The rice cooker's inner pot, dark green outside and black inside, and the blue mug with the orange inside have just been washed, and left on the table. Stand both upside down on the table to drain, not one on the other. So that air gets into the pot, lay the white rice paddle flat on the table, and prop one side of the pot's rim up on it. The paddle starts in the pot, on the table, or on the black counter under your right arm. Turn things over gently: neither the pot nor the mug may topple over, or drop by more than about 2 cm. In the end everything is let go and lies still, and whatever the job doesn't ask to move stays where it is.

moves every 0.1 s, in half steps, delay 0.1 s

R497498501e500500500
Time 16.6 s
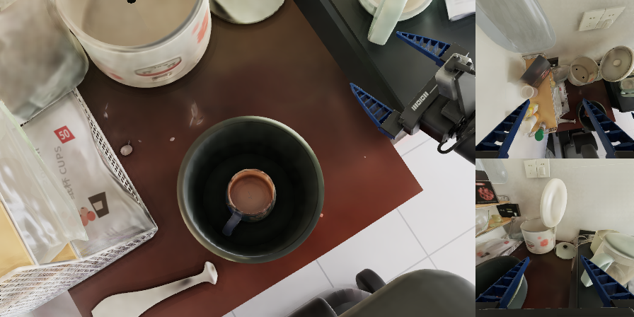C580 R550702326429527565567498574101e609687215 L414614295479583552592498539101e450576204

R493490500503498502500e503500502
R485476502509496505500e506498506
R477466503512494507500e510498511
R471456501514492508500e512498515
R468448502517490510500e513498517
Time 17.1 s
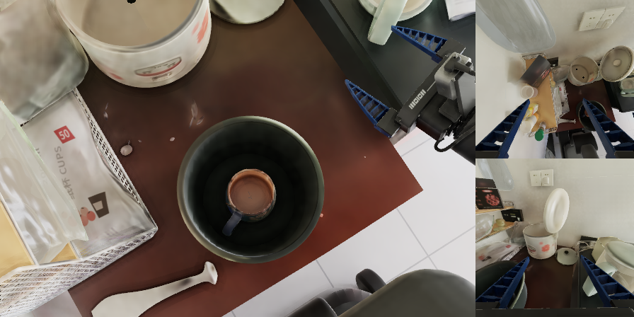C580 R546697327426520564565496576101e611687217 L414614295479583552592498539101e450576204

R464438501519490511500e515498521
R464436501518492513500e519496523
R462430500521492515500e520494524
R467432501520492517500e521494527
R471434501516494517500e522494530
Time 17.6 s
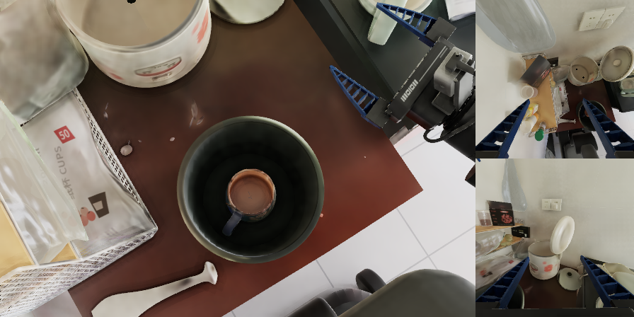C580 R538680327420499560560490580101e615686222 L414614295479583552592498539101e450576204

R475440503514498516500e522492530
R475442503512498515500e522490532
R478452505508498514500e523488535
R482462510504502512500e523486535
R483478513499504509500e522486537
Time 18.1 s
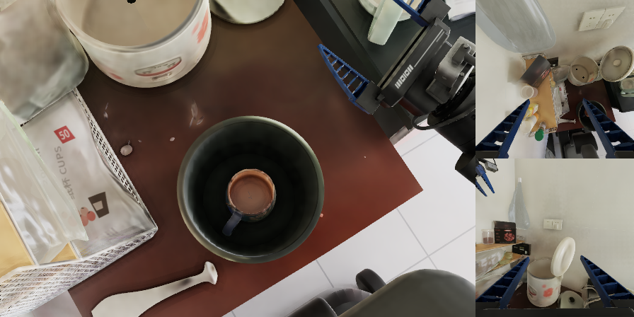C580 R532666329421481559561490579101e621683230 L414614295479583552592498539101e450576204

R482490515497502505500e522484537
R482506515493502500500e521482539
R482524515487504494500e521480539
R479538511485502491500e519480538
R476548504485500486500e518480537
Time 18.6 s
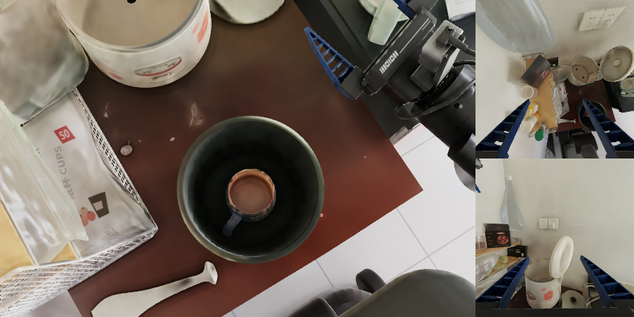C580 R529667333424485563564496576101e627678239 L414614295479583552592498539101e450576204

R478562501481500481500e518478537
R477572491479496478500e516476535
R478580482481494474500e514478534
R481586474479492473500e511478532
R484590465478488470500e512478531
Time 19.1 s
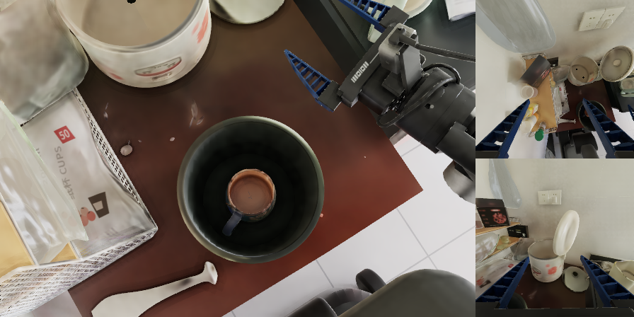C580 R524686332423512562562497578101e631672248 L414614295479583552592498539101e450576204

R489588456479486469500e510476530
R495584450481484470500e509476527
R498578445482482472500e509478524
R505572442482482472500e507478523
R509566442483484473500e506480520
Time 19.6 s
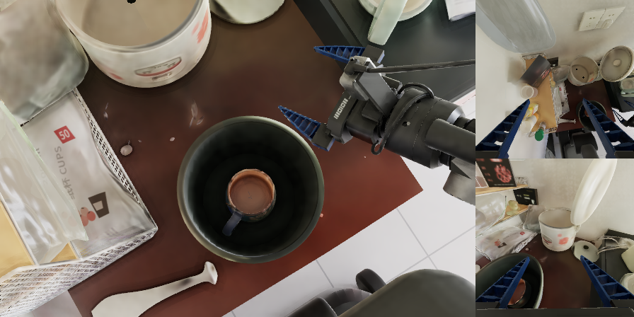C580 R523709319423544546550496587101e633667255 L414614295479583552592498539101e450576204

R510556445486484477500e505482519
R511548448488484481500e504484516
R511538455491486485500e503486514
R509528463491488488500e503490511
R507518474494490491500e502492508
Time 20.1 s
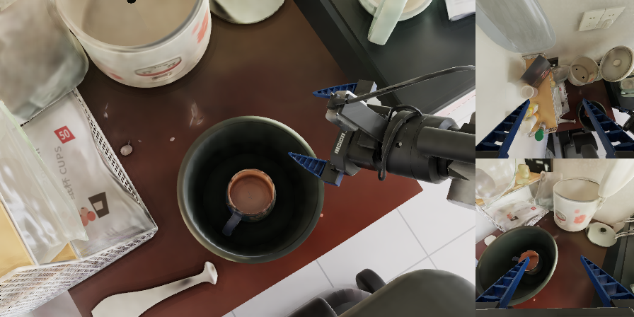C580 R526723306428563530537499593101e635663259 L414614295479583552592498539101e450576204

R504508486496494495500e501496505
R503504495e501498503
hold
hold
hold
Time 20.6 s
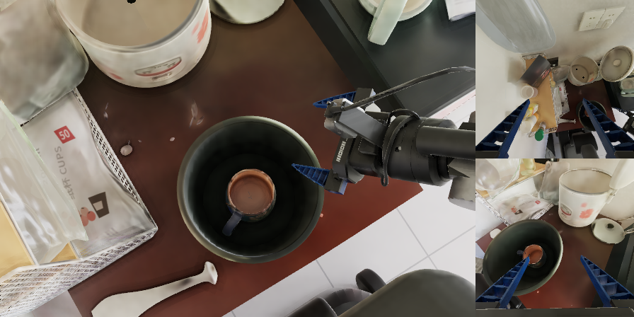C580 R527725303429566525534501594101e634663261 L414614295479583552592498539101e450576204

hold
R485502498506494487491
R469504493508486475491
R453494488508480475485
R454492491509480473489
R454494491508480475485
R452494490507478476490
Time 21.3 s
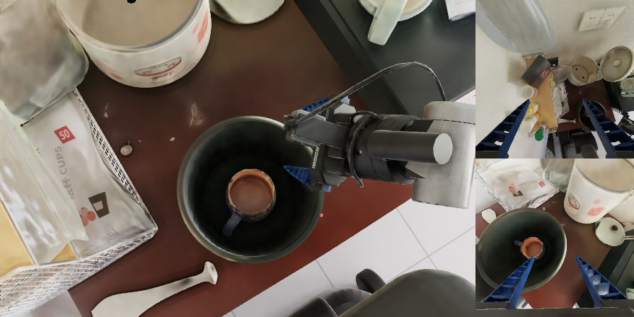C580 R520727301444580521520488597080e623669272 L414614295479583552592498539101e450576204

R456502492507476474485
R456504492505476473490
R457510490504478474486
R457514490504476474490
R463520491501478475486
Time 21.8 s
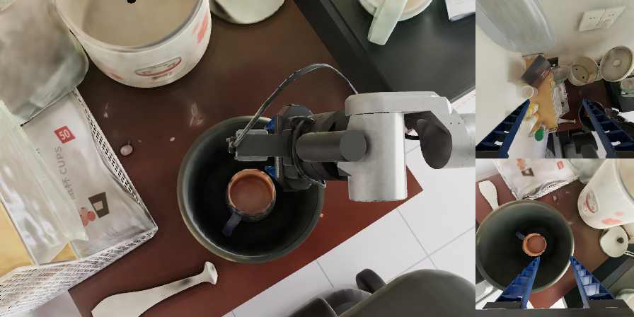C580 R511729298463591515496482598058e601674287 L414614295479583552592498539101e450576204

R466520494501482479490
R475520494500486484495
R487510494500492493500
R490510496499494495490
R490514496498492492490
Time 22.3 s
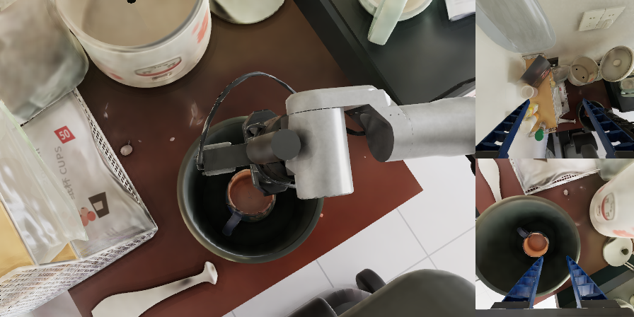C580 R505733297474596512481483597044e586674291 L414614295479583552592498539101e450576204

R489512495499492490495e471490513
R490508496500494493500e476486513
R492508498500494496500
R492508498499494495500
R491508495499494495500
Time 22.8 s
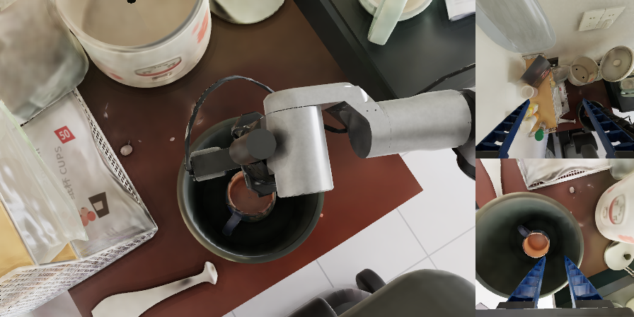C580 R503736296480597510474485595037e581673293 L414614295479583552592498539101e450576204

R492508498500496496500
R497506498
Re493492507
Re496492507
hold
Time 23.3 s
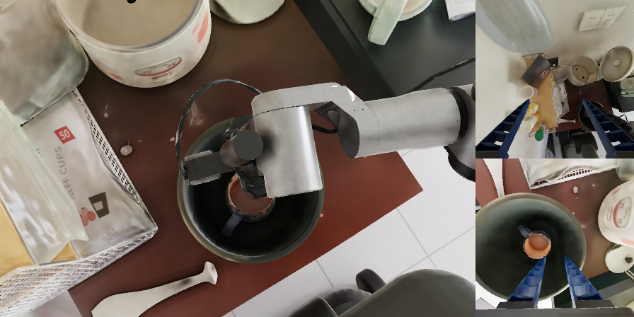C580 R502737296482598509471486595037e578673294 L414614295479583552592498539101e450576204

hold
hold
R500532500
R500562500
R505560496
R505560496501500498500
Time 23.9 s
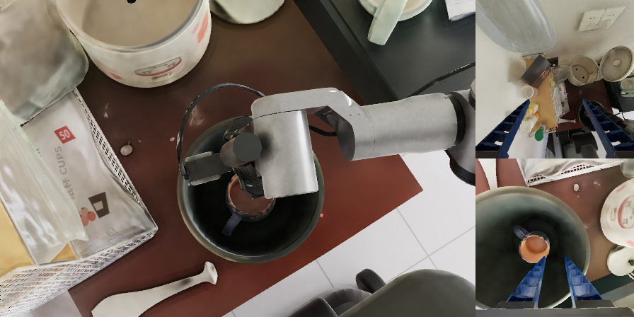C580 R502744297482598510471485595037e578674292 L414614295479583552592498539101e450576204

R501568498
R506552494
R505544496
R499552497
R503560495
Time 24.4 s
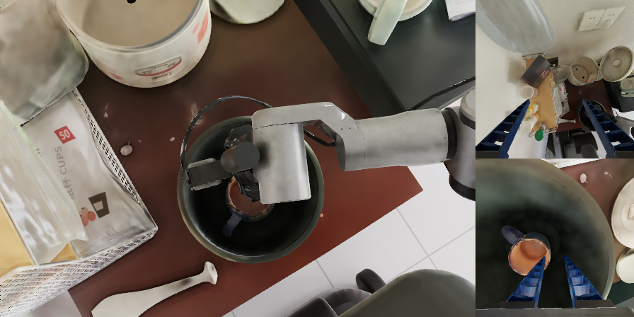C580 R502758297482598511471484594037e578678289 L414614295479583552592498539101e450576204

R503558495
R503534495500500500463
R503512495500500500463
R499502497500500500479
R501502498500500500492
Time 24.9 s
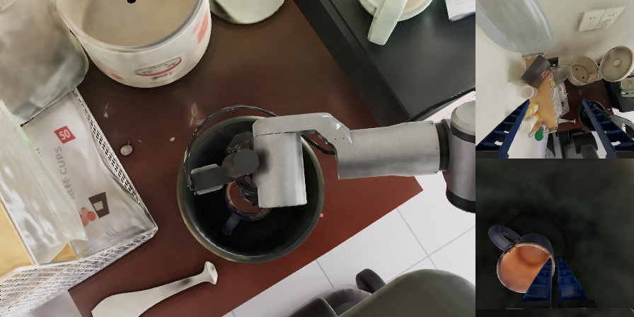C580 R502766297482598511471484594009e577681286 L414614295479583552592498539101e450576204

R501502498500500500492
R501502498500500500492
R501460498498500499492
R501420498
R498392508496500500494
R495382504491498499500
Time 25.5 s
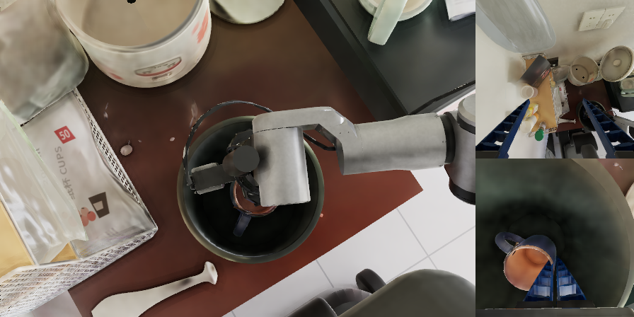C580 R504757295484598508471487595005e578678289 L414614295479583552592498539101e450576204

R495378509491498499500
R495378509490500501500
R496378507490500501496
R498380508489500498496
R495426509
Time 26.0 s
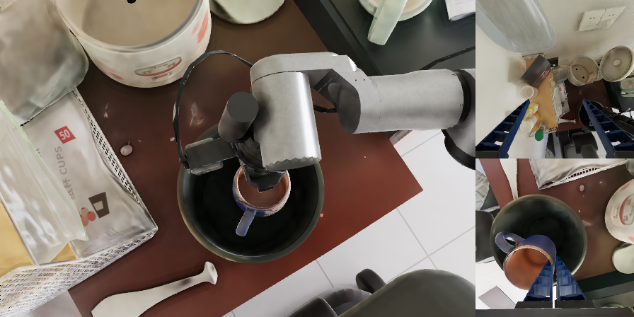C580 R505728294487599496471500596005e577668297 L414614295479583552592498539101e450576204

R492472509e498472515
R499496502e504482509
R500494504
R498496503
R499496502
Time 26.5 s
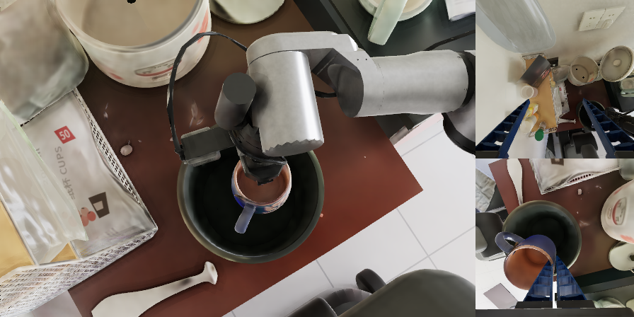C580 R504722295487599495471501596005e576663300 L414614295479583552592498539101e450576204

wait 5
R526498507501516498496
R555498513501532498496
R572502516500538496496
R573504514500538496496e566468507
R571502515500536496496e566458507
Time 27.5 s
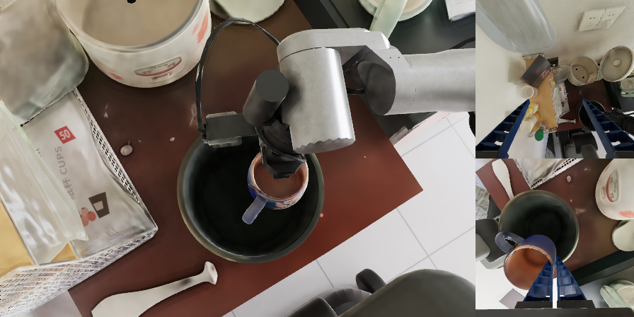C580 R514721298487599499494501600005e585661300 L414614295479583552592498539101e450576204

R573502519501536494496
R571502515502538497496
R572502513502538497496
R572502513501536498496e564466487
R572502513501536498496e565460486
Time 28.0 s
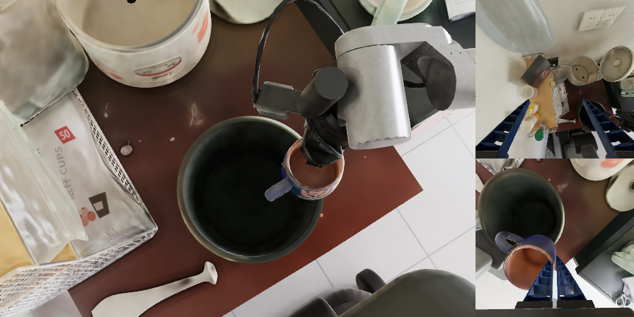C580 R530720302491600504526499597005e600655299 L414614295479583552592498539101e450576204

R575502515502538497496
R572502513501538498496
R572504513501538498496
R573504512503538499496
R574510510503538499496
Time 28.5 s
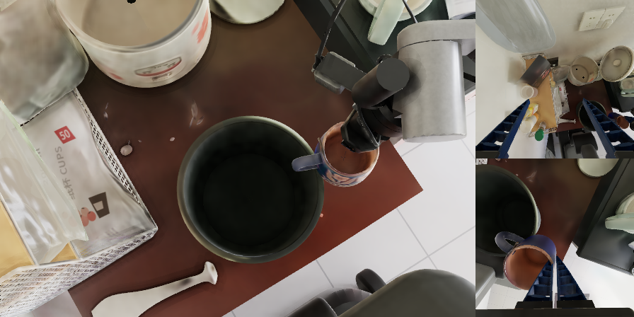C580 R549720306493599509561497580005e617643294 L414614295479583552592498539101e450576204

R575516508503538499496
R569532502501536498496
R566544496501532498496
R547538491501522498496
R534548490499514497496
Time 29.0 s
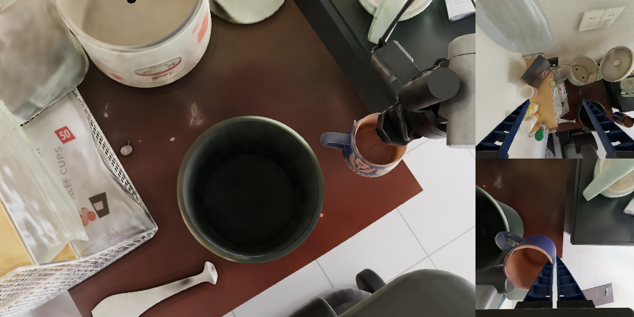C580 R565726308495599514583496556005e626635287 L414614295479583552592498539101e450576204

R522564490500510500496
R524574487498512499496
R519552488498508499496
R510552492
R504566498
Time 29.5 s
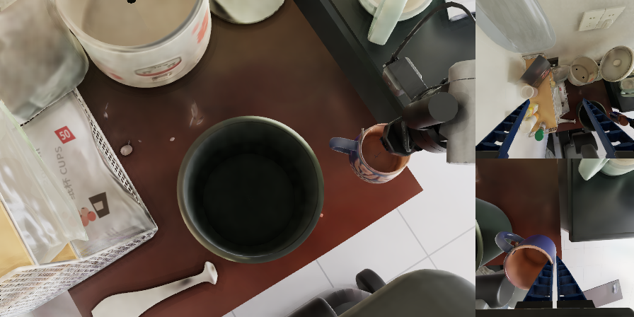C580 R570740307496599515587496549005e628641284 L414614295479583552592498539101e450576204

R504578490
R504552493
R504552493
R504566498
R504576490
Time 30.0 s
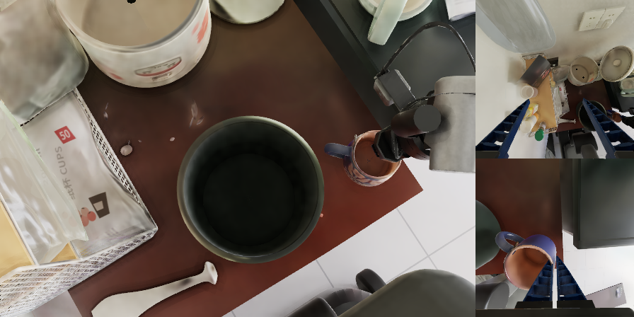C580 R569755307496599515587496549005e626653282 L414614295479583552592498539101e450576204

R504552493
R503536495
R504536498
R503526495498502499532
R502510497498502499532
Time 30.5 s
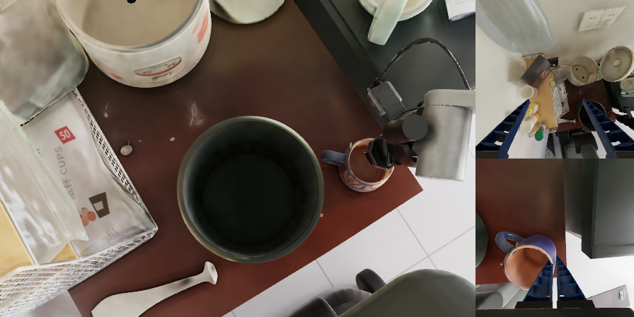C580 R570766306497599515587496549009e624661279 L414614295479583552592498539101e450576204

R503502499500500500522
R505502499
R507504497
R505504496
R504502498
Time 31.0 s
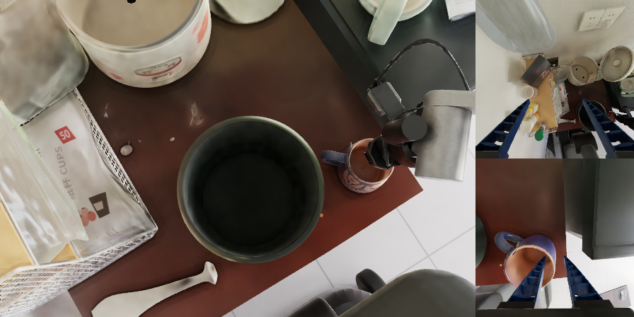C580 R570767306496599515587496549035e624661279 L414614295479583552592498539101e450576204

R501462498
R501422498
R498442496510492511508
R498480485519486523508e547462461
R507500465518484525511e551472444
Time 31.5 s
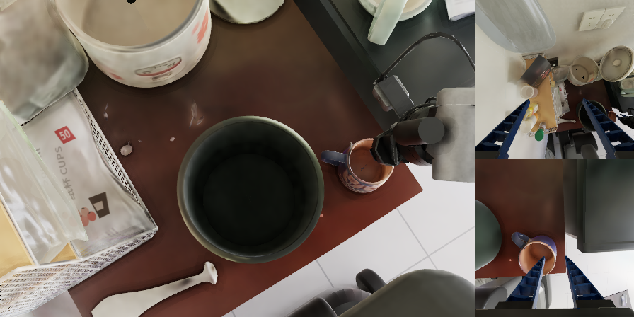C580 R568757306489597520586499552041e628653278 L414614295479583552592498539101e450576204

R509502463519486523508
R507502465520486524511
R506502464520486524508
R510504464519488523511
R513506468521488522508
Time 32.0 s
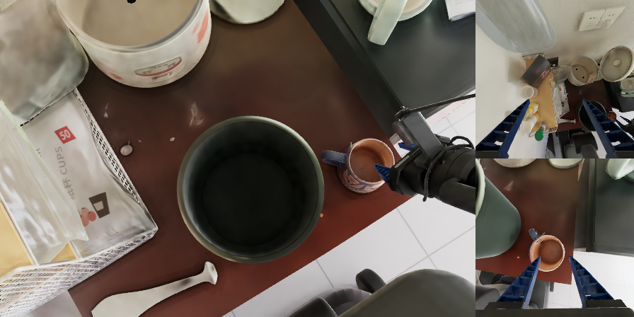C580 R567755300462585536576507565058e638650260 L414614295479583552592498539101e450576204

R518510471522490521513
R519514472521492522510
R526518476523492524513
R531520479524494522509
R533522485524496519515
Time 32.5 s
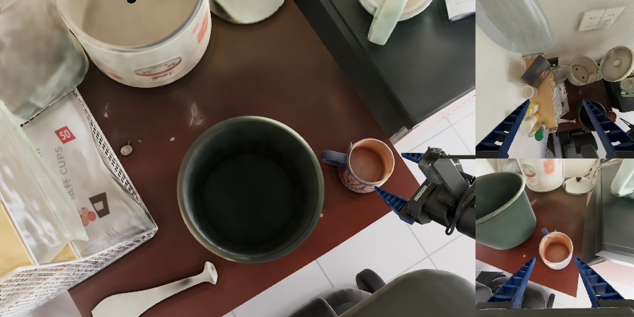C580 R568757293439564546565507576078e638660229 L414614295479583552592498539101e450576204

R527520491520498517511
R524516496517498515506
R511508502509500508500
R510508504507500504510
R505506499509498508510
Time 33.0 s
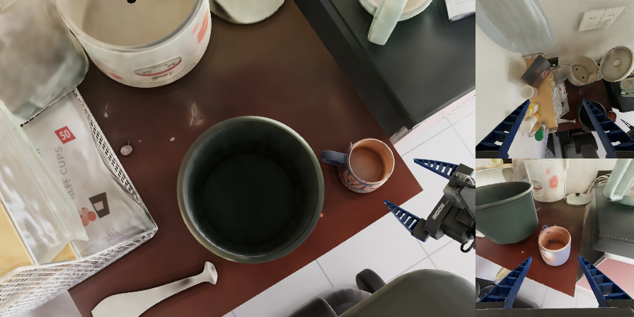C580 R573760290430549552561503579093e627672215 L414614295479583552592498539101e450576204

R510508499509498508505
R507508500507498507500
R507506500507498507500
R505506499509498505500
R506506501507500504500
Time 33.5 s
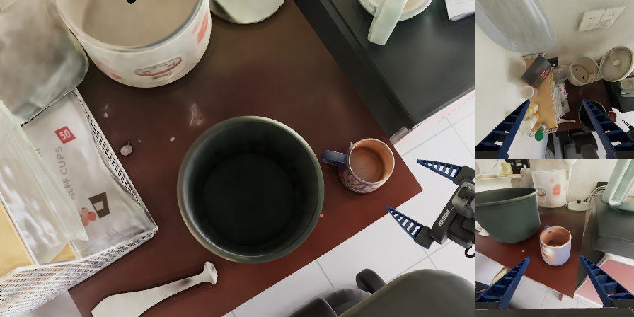C580 R575762289426540553559501581100e623677216 L414614295479583552592498539101e450576204

R503504502
hold
hold
hold
R482520515
R465542526
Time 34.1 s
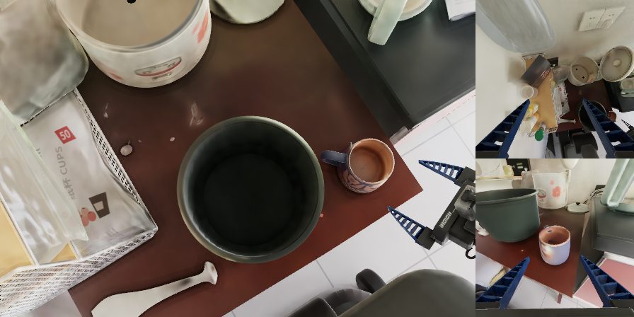C580 R575764289425538554559500581100e621680218 L414614295479583552592498539101e450576204

R459544529
R457534532
R451526534
R449518534
R450514533
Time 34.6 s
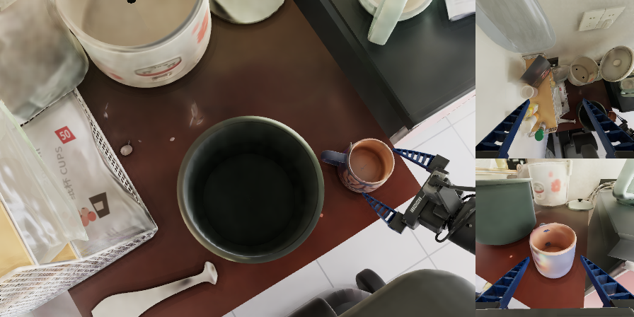C580 R565772297425538555559500581100e614687225 L414614295479583552592498539101e450576204

R465508523
R481504512
R495504501500500500495
R497502501500500500495
R500502500500500500492
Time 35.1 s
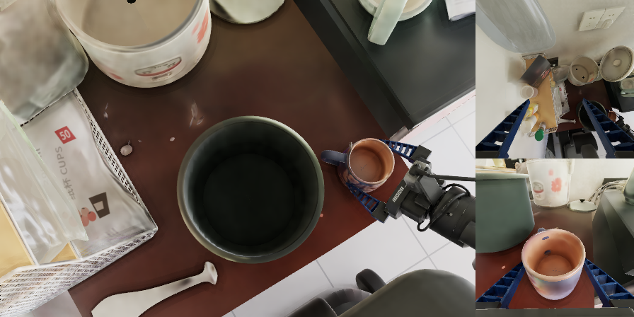C580 R559774301425537555559500581098e612690229 L414614295479583552592498539101e450576204

R500502500500500500492
R500502500500500500495
R500502500500500500495
R500470500498500499506
R501438498
